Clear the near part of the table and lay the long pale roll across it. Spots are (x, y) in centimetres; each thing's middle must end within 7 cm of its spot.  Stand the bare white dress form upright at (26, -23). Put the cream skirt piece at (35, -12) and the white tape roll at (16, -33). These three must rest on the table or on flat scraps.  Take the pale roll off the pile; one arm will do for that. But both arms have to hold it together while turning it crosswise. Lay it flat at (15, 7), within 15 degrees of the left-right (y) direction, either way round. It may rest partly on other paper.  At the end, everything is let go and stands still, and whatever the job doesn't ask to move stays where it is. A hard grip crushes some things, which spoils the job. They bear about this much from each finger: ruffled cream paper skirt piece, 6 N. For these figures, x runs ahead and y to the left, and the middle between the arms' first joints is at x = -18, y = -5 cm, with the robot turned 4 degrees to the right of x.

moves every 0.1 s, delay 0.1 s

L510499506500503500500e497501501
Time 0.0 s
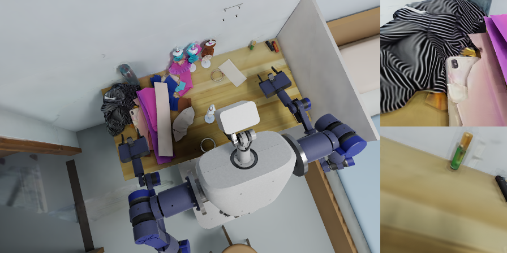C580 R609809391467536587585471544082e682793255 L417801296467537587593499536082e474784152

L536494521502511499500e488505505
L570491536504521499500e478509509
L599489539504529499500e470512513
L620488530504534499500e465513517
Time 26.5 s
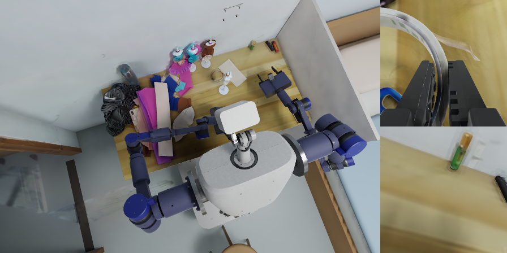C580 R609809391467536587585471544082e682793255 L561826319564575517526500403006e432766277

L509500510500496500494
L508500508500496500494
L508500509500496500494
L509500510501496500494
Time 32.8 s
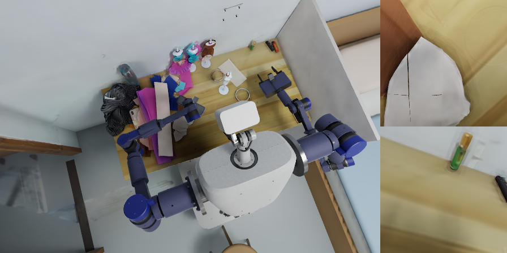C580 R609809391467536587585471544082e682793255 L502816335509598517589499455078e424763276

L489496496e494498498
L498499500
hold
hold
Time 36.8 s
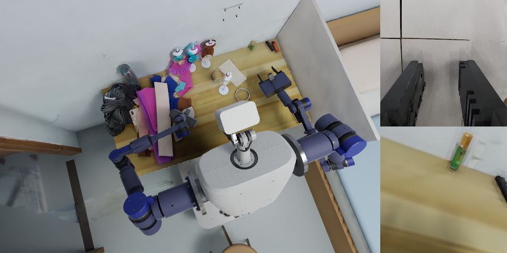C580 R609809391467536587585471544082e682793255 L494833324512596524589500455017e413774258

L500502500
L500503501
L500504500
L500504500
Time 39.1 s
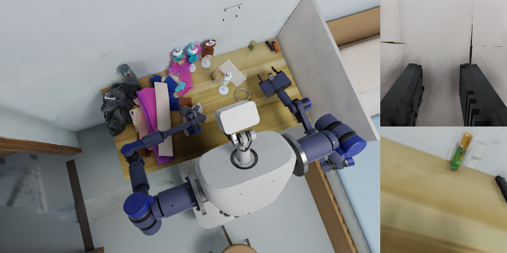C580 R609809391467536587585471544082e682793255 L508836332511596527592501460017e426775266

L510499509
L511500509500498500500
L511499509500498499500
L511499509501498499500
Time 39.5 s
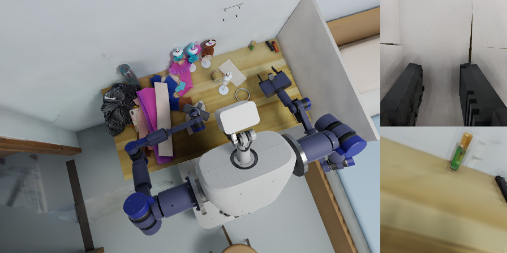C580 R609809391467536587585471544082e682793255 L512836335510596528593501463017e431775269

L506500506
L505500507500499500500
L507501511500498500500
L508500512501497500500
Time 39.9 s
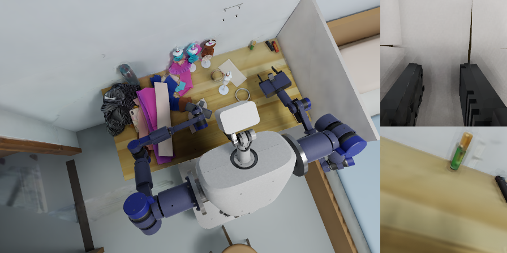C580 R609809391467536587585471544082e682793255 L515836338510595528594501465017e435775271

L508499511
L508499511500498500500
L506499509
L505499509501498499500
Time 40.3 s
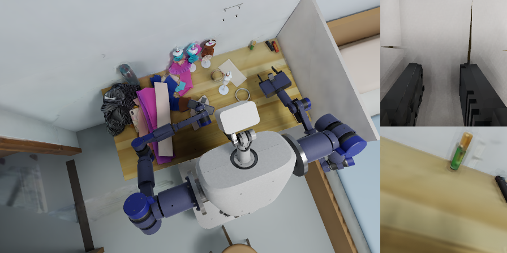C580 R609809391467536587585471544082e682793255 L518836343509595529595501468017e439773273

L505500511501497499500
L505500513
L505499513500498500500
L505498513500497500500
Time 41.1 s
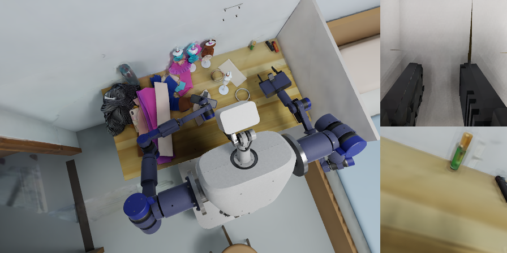C580 R609809391467536587585471544082e682793255 L521836353507595531597501475017e446771278

L503500514500497500500
L503499514
L502499509501499499500
L501499509
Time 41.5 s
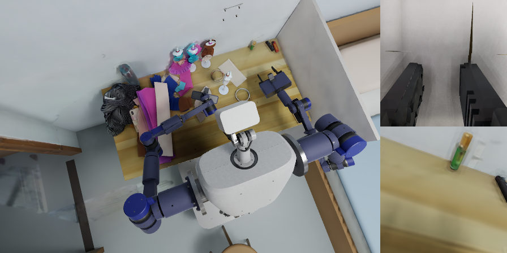C580 R609809391467536587585471544082e682793255 L522836359507595532597501478017e450768280

L500501513500498500500
L501500514
L501499513501498500500
L501499512
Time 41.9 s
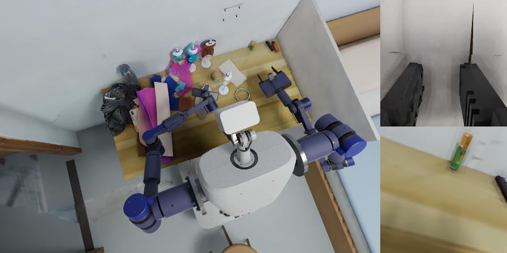C580 R609809391467536587585471544082e682793255 L523836364506594532598500480017e453767282

L500499513501498500500
L500499514
L500499514500498500500
L499499513
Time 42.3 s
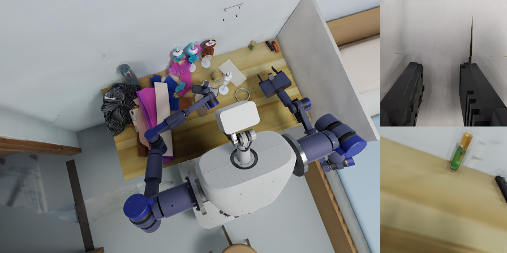C580 R609809391467536587585471544082e682793255 L522836370505594534599501483017e456765283

L500499508
L500499508501499500500
L499500512
L499500514501498499500
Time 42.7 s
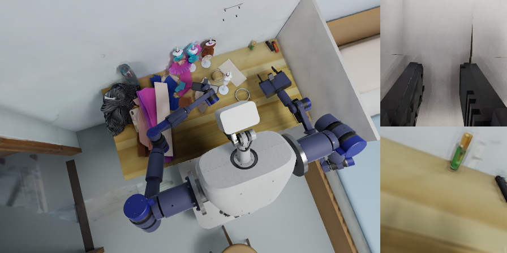C580 R609809391467536587585471544082e682793255 L521836374504594534599501485017e459763285

L500499510
L500492503
L500485500
L497473497
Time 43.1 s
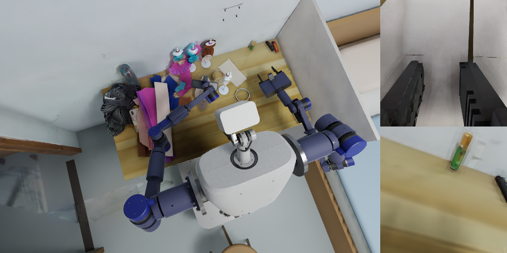C580 R609809391467536587585471544082e682793255 L521834377505594535599500486017e460761286

L495463495
L488461489500500500483
L482461483500500500483
L488478490500500501495
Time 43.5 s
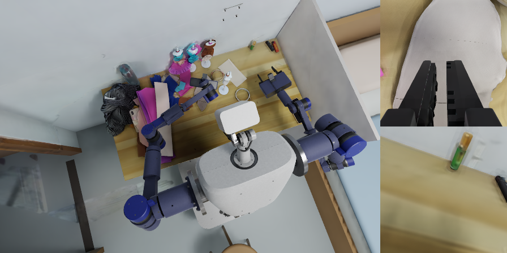C580 R609809391467536587585471544082e682793255 L518819373505594535599500486002e453758287

L496496498
L500500499
hold
hold
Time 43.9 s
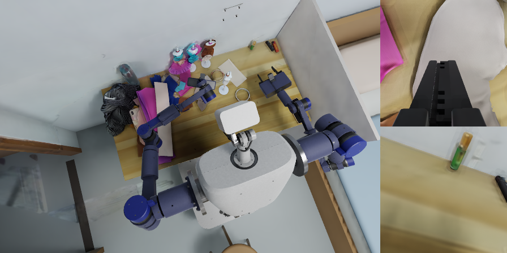C580 R609809391467536587585471544082e682793255 L515815372504594535599501486000e448757287

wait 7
L494501499e494500500
L477505496497499499500e479499498
L455508491495498498500e460497494
L437509485494497498500e443495489
L423508477492496497500e432491482
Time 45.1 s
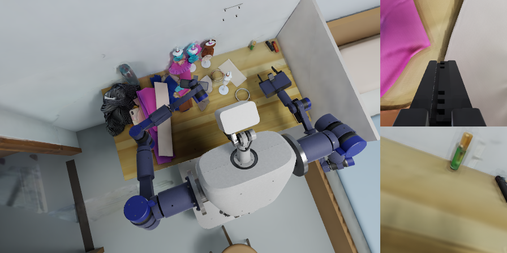C580 R609809391467536587585471544082e682793255 L503817368505595530599498488000e436757285

L415506468490495496500e424487474
L415502458490494495500e423483465
L420497451490493494500e426480458
L427494447490493494500e433478453
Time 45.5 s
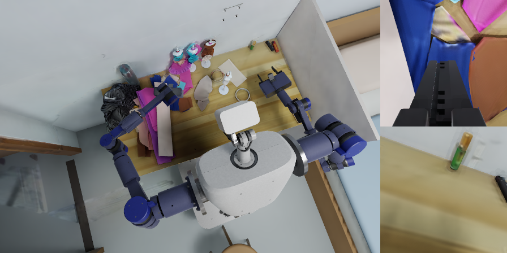C580 R609809391467536587585471544082e682793255 L469819352511598516599490496000e406751273

L439491447491494494500e444479452
L454490452493495495500e457481456
L468492463495496496500e470485465
L481495478498497497500e482491478
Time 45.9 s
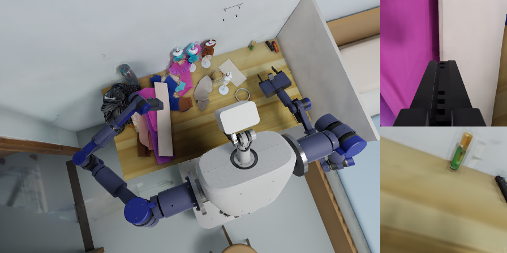C580 R609809391467536587585471544082e682793255 L446816330518598505598481506000e385743255

L493498492e493496491
L498499499
hold
hold
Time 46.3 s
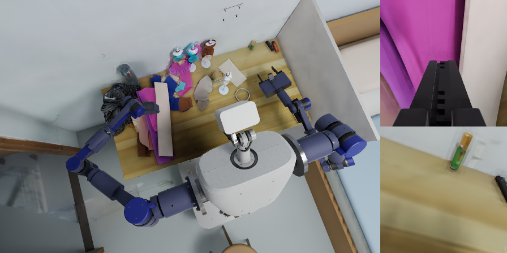C580 R609809391467536587585471544082e681793253 L443815326520598505598480508000e381741250

hold
R493505491497500504500e495499493
R474517466490501513500e483497473
R451526437481504525500e468491451
R435522418475506534500e456483436
R429506415472508538500e447474432
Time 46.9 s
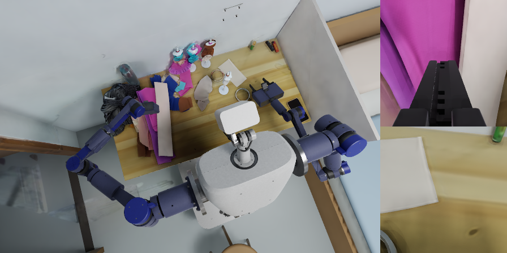C580 R595817372459543580590504543082e672790240 L443815326520598505598480508000e381741250

R431487424472512539500e443467436
R442475442476513535500e447464447
R459473463482511528500e457468462
R477480481489507517500e472479478
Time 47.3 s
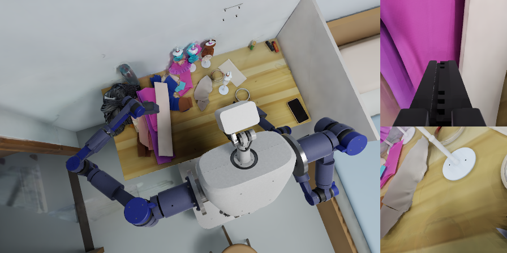C580 R568812343446547570576563516082e652778216 L443815326520598505598480508000e381741250

R491492494496503506500e489492493
R498499499
hold
hold
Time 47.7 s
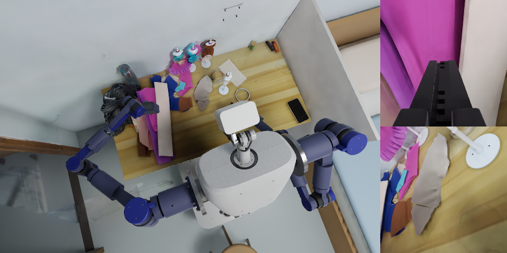C580 R565808340445546570570571508082e646774211 L443815326520598505598480508000e381741250

hold
R496500501499500501500e501503503
R485502502498499504500e498509509
R470503503497497508500e495517517
R455503503495495511500e492524526
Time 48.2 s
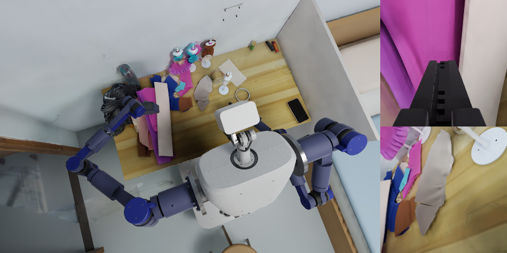C580 R560809340442545568566575507082e645777214 L443815326520598505598480508000e381741250

R441501502493492513500e488529535
R430498500492490514500e485532544
R422494497491488514500e483533552
R416492492490485513500e480532560
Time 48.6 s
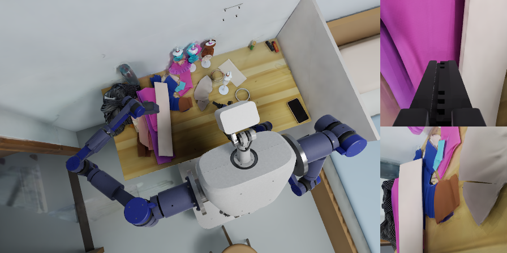C580 R533809340426540554549587504082e639789230 L443815326520598505598480508000e381741250

R415491488491483511500e478528567
R418491484491482507500e477523572
R425493479492482503500e476516575
R433497479494482500500e476509575
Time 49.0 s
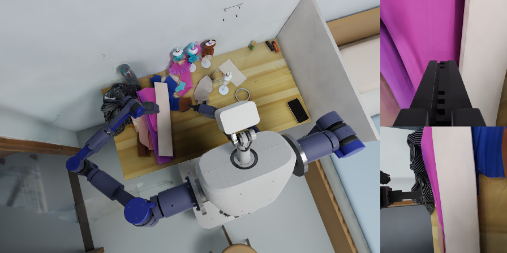C580 R497807332410535527537593500082e629799258 L443815326520598505598480508000e381741250

R443503480494483496500e475501576
R455508484496486492500e477494573
R466514493498488490500e478488570
R477517499499490489500e480484563
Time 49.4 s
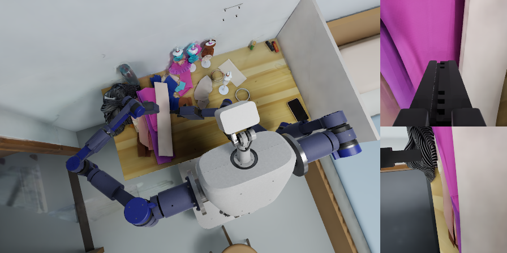C580 R475810323410544502544590500082e619799289 L443815326520598505598480508000e381741250

R485517505500493488500e483481555
R492516511501496489500e485481546
R496513513502497490500e489482537
R498509512502498493500e491485527
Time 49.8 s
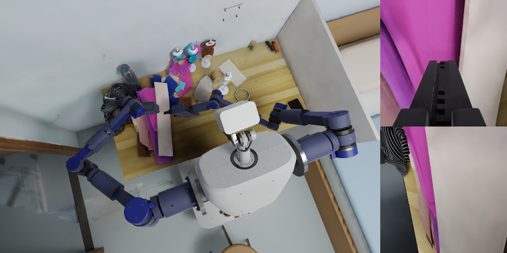C580 R469817326419559494558581505082e612792311 L443815326520598505598480508000e381741250

R499505508501499496500e496492515
R500501504e498497505
hold
hold
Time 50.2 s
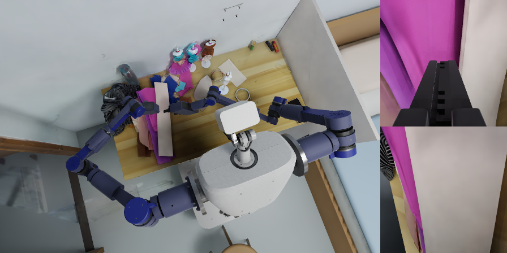C580 R469820328423563494563578507082e610789317 L443815326520598505598480508000e381741250

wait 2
L502513499e503505501
L505537498e507515500
L506541497499499500500e508518499
L504521497e504509500
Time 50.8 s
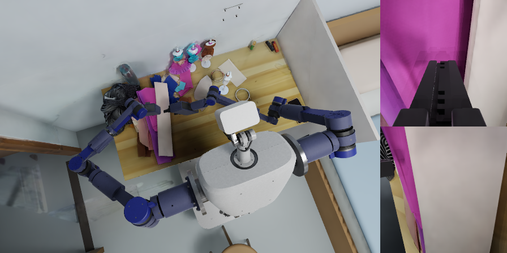C580 R469820328423563494563577507082e610789317 L444824325520598505598479508000e382744249

L501505498
hold
hold
hold
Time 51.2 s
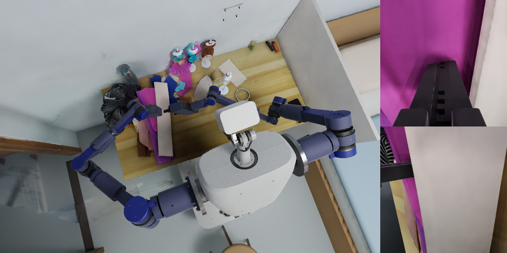C580 R469820328423563494563577507082e610789317 L445827325520598504597479509000e383746249

L500501501
L500503501
L500503500
L500503500
L500504500
L500503500
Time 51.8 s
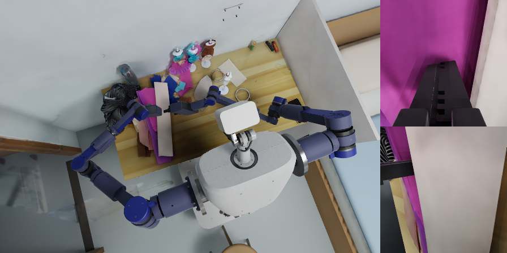C580 R469820328423563494563577507082e610789317 L445828325520598504597479509000e383746249

L500500500
hold
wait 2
R500504500500500500487
R500507500500500500487
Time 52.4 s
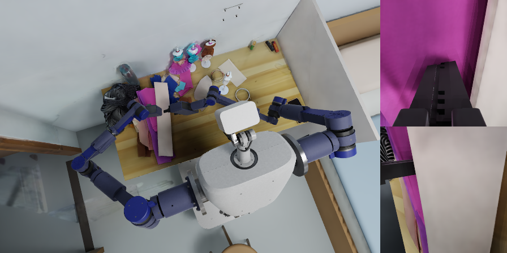C580 R469820329423563494563577507079e610789317 L445828325520598504597479509000e383746249

R501507500500500500493
R501506500
R501506500
R501506500
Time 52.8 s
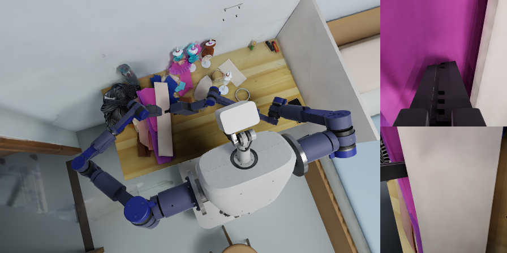C580 R469822329423563494563578507070e610789317 L445828325520598504597479509000e383746249

R501504500
R500503500500500500486
R500504500500500500486
R500504500500500500493
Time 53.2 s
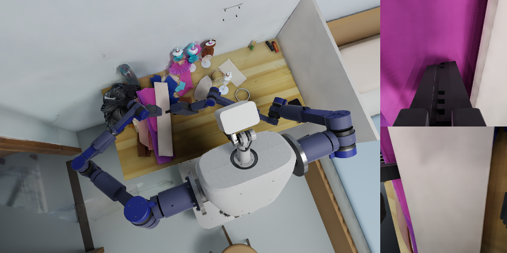C580 R469824329423563494563578507061e611790317 L445828325520598504597479509000e383746249

R501504500
R501503499
R500504499
R500504500
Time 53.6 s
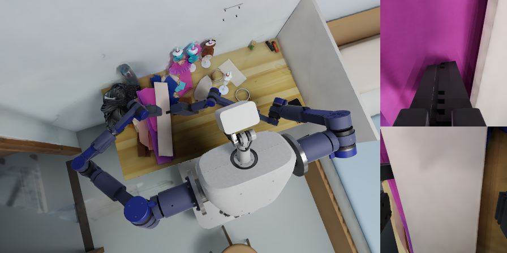C580 R469826329423563494563578507057e611790316 L445828325520598504597479509000e383746249

R501504500
R501504500
R500504500
R500504500
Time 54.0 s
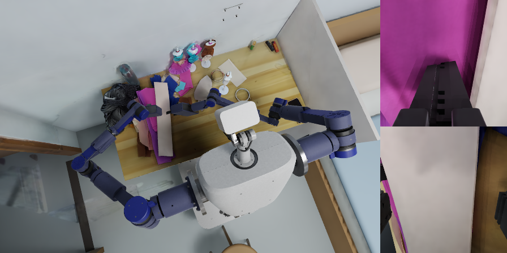C580 R469827329423563494563578507057e611790316 L445828325520598504597479509000e383746249

R500502500
hold
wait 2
R499501500
R498502499
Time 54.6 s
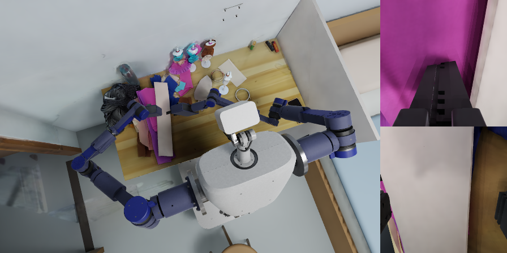C580 R470828329423563494563577507057e611790316 L445828325520598504597479509000e383746249

R497502499
R497502500
R497502500
R497502500500499500500
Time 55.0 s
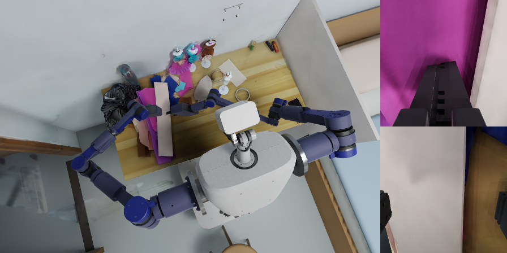C580 R469830329423564494563577507057e611790316 L445828325520598504597479509000e383746249

R498502500
R499502500
R500503500
R500503500
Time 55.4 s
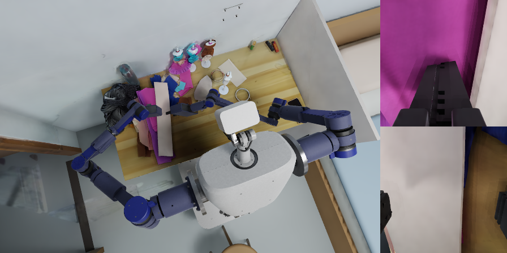C580 R469831329423564493563577507057e610790316 L445828325520598504597479509000e383746249

R499503500
R499503500
R500503500
R500500500
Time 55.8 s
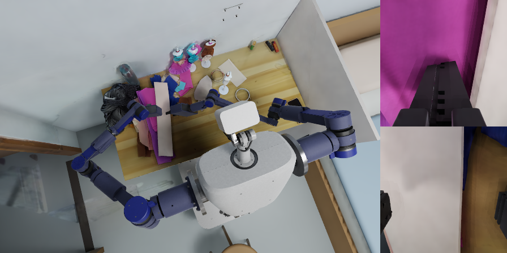C580 R468832329423563493563577507056e610790316 L445828325520598504597479509000e383746249

R500500500
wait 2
R496499500
R492498499
R488499498
R487500499
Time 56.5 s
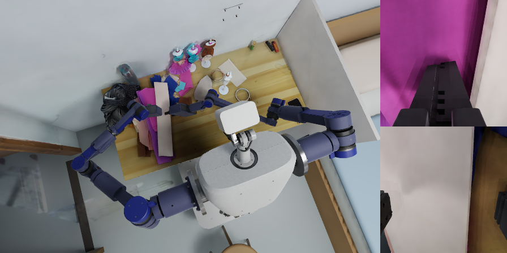C580 R466832329423563493563577507056e608789315 L445828325520598504597479509000e383746249

R487500499
R492495499500500501500
R497491500500500502500
R497486500500500504500
